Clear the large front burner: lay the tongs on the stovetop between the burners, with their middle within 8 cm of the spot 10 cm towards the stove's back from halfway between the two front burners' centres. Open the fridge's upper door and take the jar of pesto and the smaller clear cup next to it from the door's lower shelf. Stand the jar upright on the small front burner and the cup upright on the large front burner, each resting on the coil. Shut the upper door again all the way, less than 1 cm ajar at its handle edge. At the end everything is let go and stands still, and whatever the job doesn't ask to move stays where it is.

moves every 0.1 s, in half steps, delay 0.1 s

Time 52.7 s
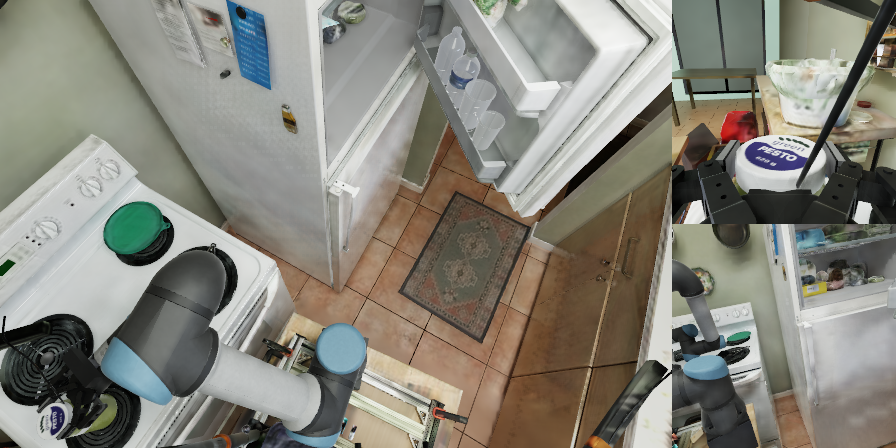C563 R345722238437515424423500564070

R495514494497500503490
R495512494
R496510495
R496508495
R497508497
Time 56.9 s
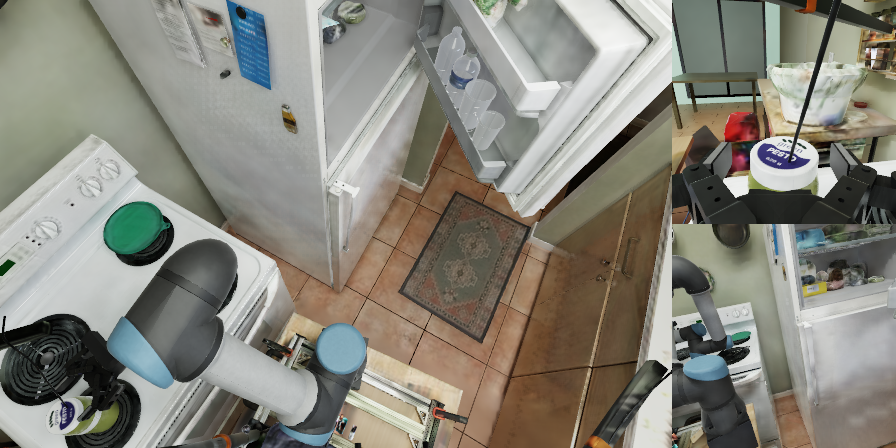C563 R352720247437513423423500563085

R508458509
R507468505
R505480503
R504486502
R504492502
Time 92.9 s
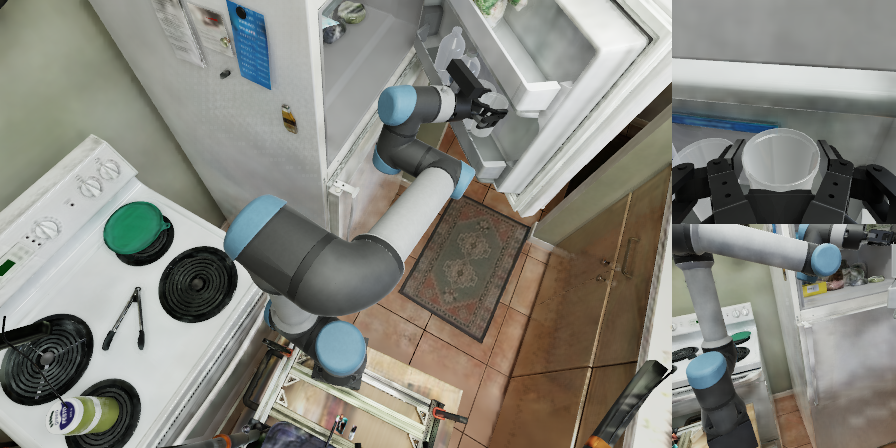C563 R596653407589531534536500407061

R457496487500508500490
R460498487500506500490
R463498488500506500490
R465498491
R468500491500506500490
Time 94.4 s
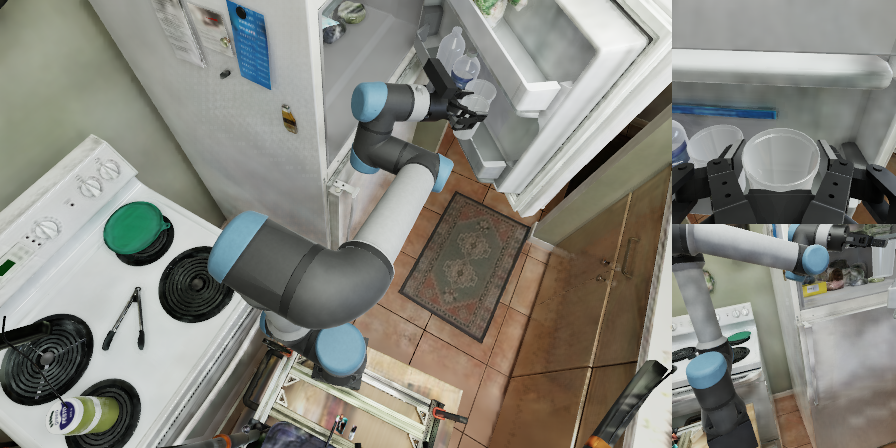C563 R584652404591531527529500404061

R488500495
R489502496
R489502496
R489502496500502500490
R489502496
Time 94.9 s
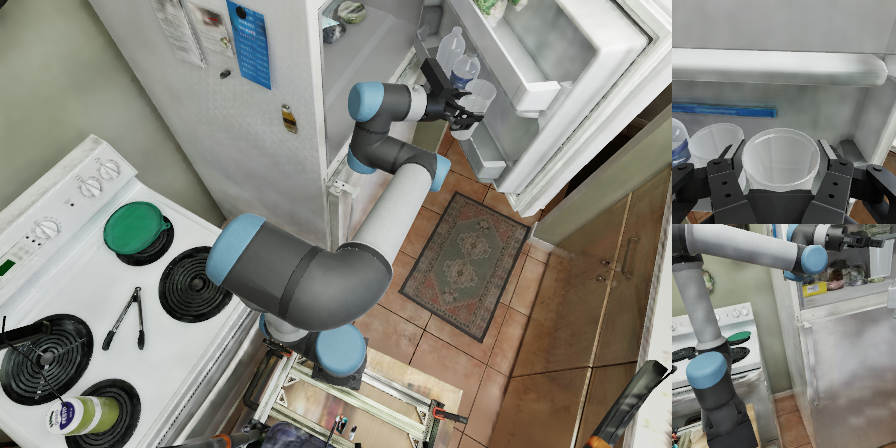C563 R583652403591531527528500404061

R489502496
R489500496
R489500496
R489500496
R489502496500502500490
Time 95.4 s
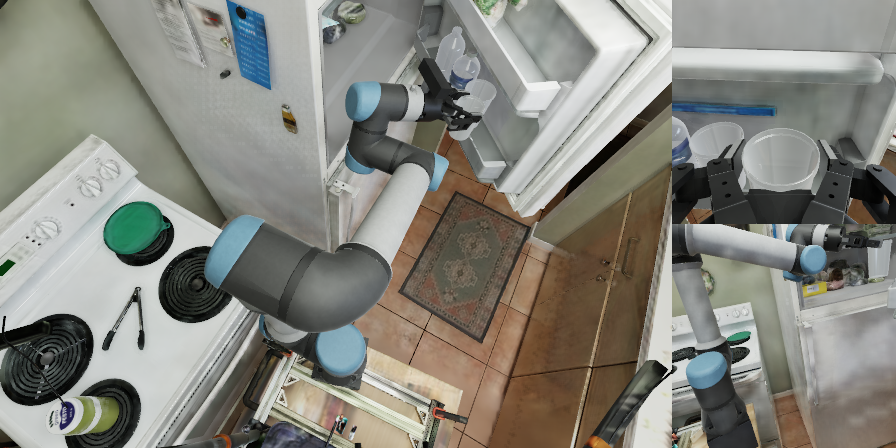C563 R582652403592531526527500404061

R490502498
R493502498
R494502500
R496502498
hold
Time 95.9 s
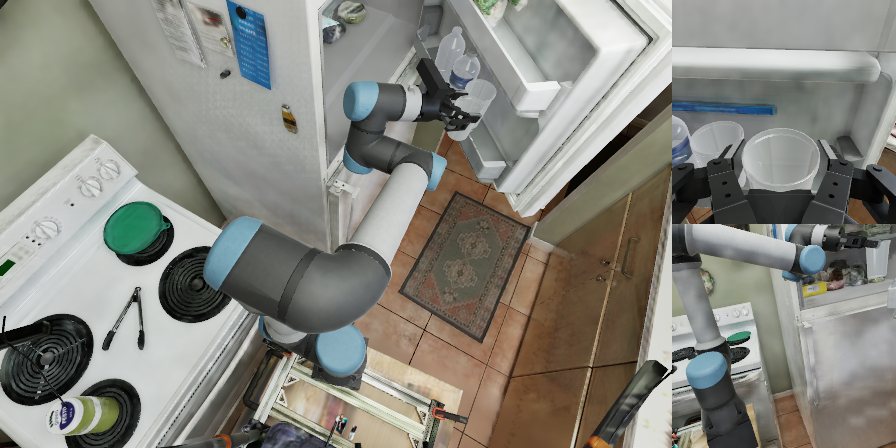C563 R581652403592531525527500404061

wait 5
R490504501500498500490
R463520498497490497490
R421542492493480492490
R371568480489466488490
R325592462485454483490
R290612437483444478490
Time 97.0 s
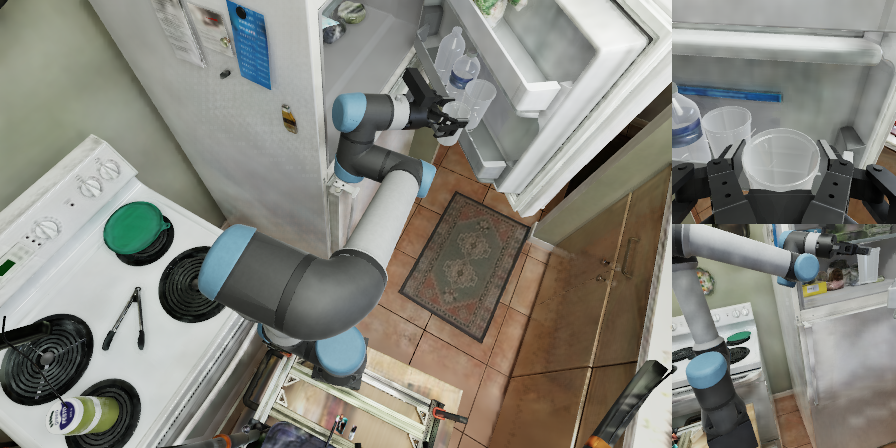C563 R572657402590529531533497406061

R329590445486454481490
R318596420486450478490
R313600396488448474490
R302606368486442469490
R344582389489454475490
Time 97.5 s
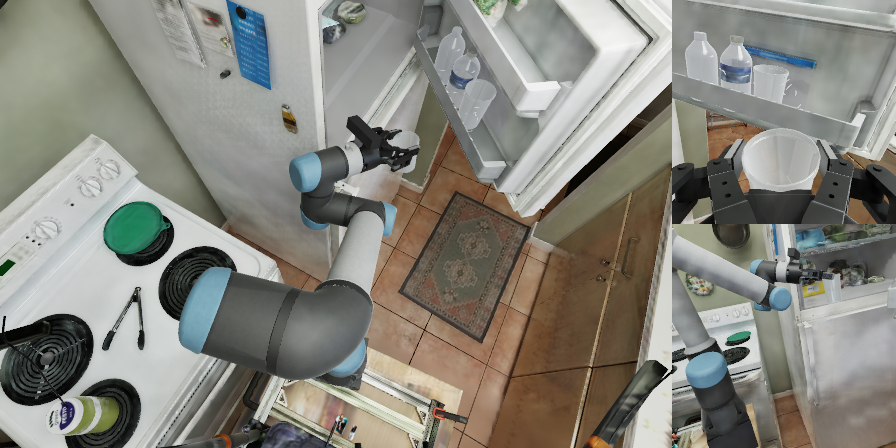C563 R544672391582523552556485418061

R355578377490454474490
R374568374492458475490
R389562377493462477490
R413548398494470481490
R442532428497480487490
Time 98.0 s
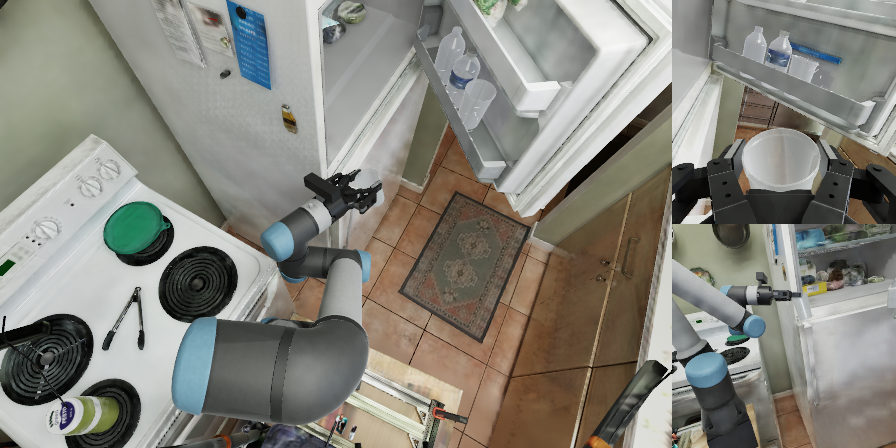C563 R522684373570516569570473434061

R467518457499488493490
R483510478499494496490
R492504491
R495502497
hold
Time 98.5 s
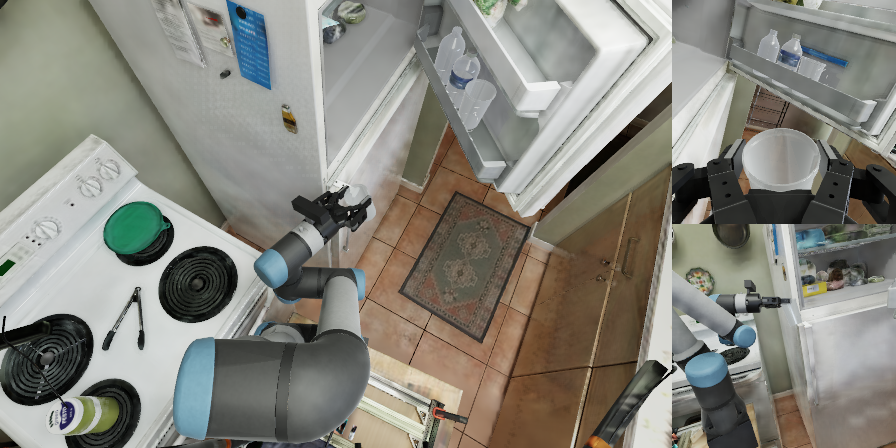C563 R516687366566514574573469440061

hold
hold
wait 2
R494502505501498502490
R472508519500490503490
R435516535502478506490
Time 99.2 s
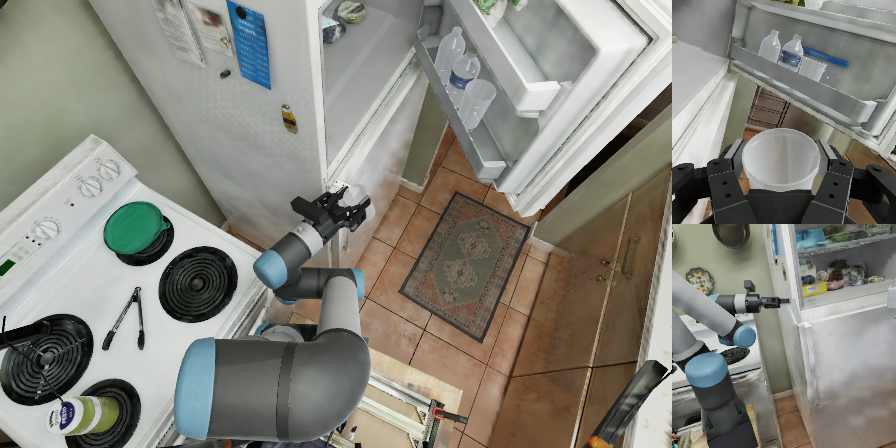C563 R515687366566514574574469440061

R389528555502464509490
R338540567502448514490
R286556571502436517490
R235572562500424521490
R282560542499440517490
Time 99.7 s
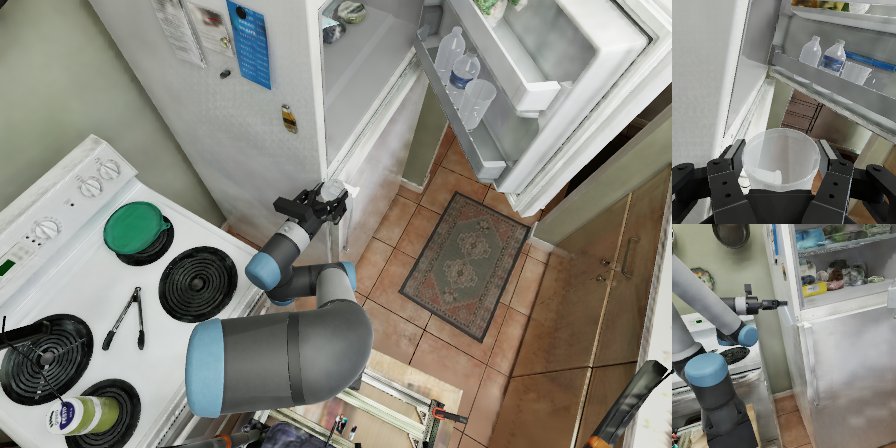C563 R497692374549516586586473456061

R251572522497434518490
R223586493494428521490
R276570487496442517490
R242586458493432519490
R308564461495450515490
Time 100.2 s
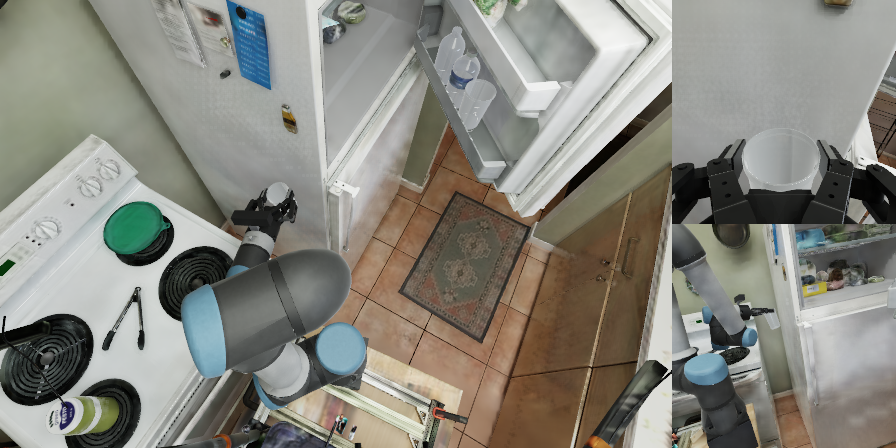C563 R460704377515521597598481489061

R275582429492442515490
R252598393489434518490
R298582406491446514490
R286596374489440515490
R290602349486438515490
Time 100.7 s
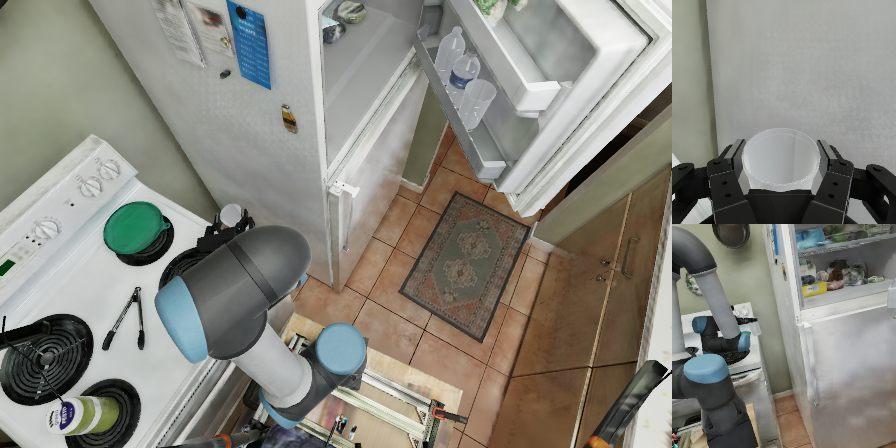C563 R426716366483525595597489520061

R337582375488452511490
R342586359488452511490
R362582358488454508490
R379576362488458508490
R405562386490466506490
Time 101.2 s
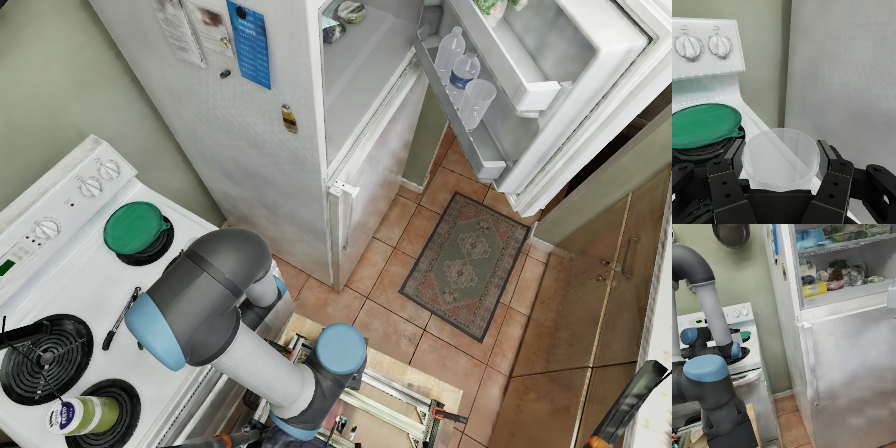C563 R401730346457529585589496546061

R436542421494478505490
R463526452495486504490
R479512476497494503490
R489506488
R493502495
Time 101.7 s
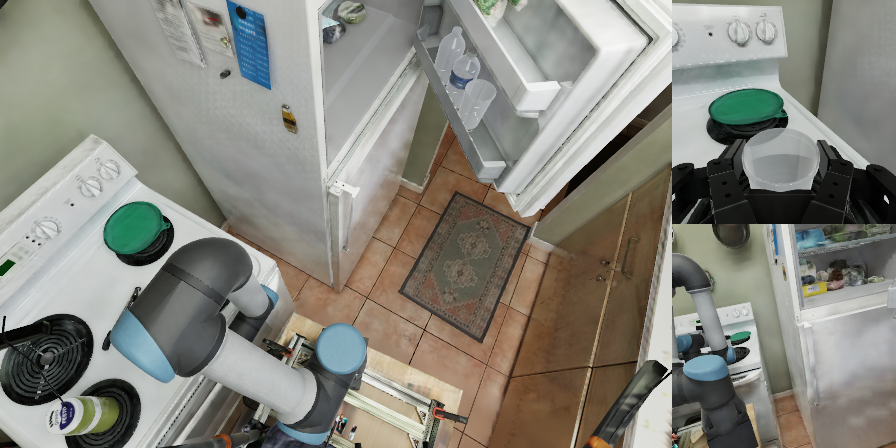C563 R391736334447531579583499556061

R496500498
hold
hold
hold
hold
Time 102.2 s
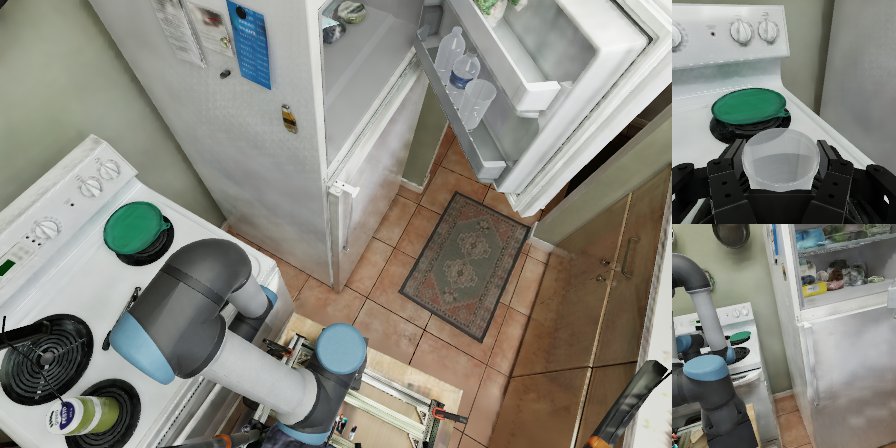C563 R391736333446531578583500556061

hold
R501504502
R501510502
R501514502
R501518502
R501514502
R500514500
R500514500
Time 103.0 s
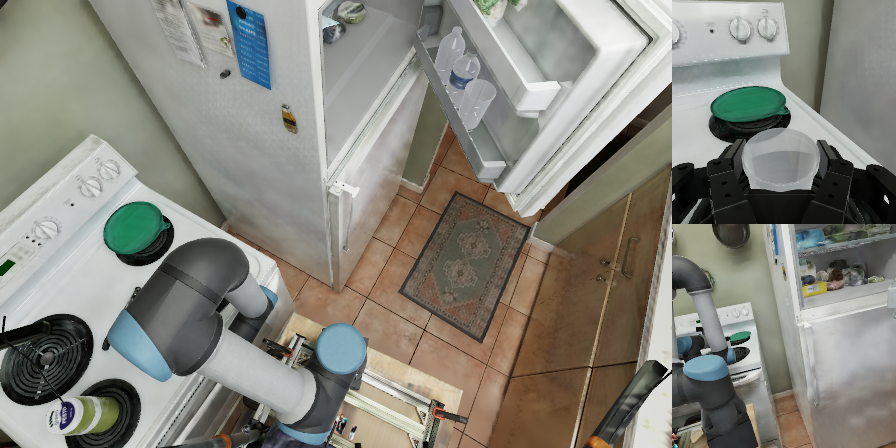C563 R391738333446531578583500556061

R500514500
R500514500
R500512500
R500512500
R500510500
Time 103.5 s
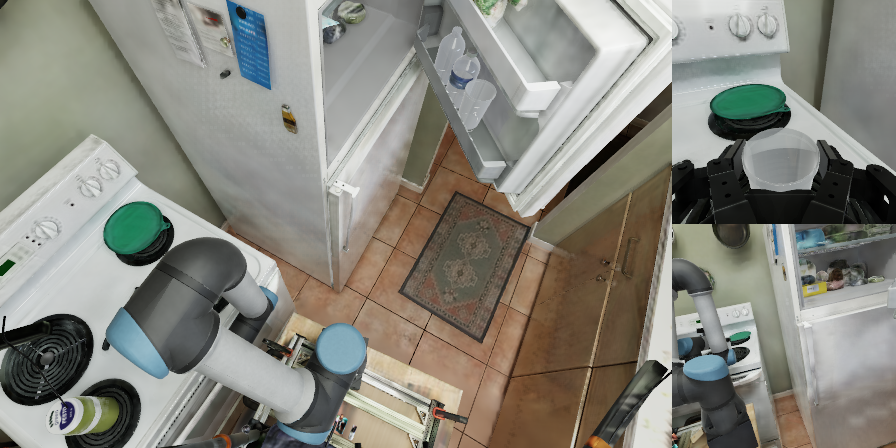C563 R391740334446531578583500556061

R500508500
R500508500
R502508499
R502510499
R503510500
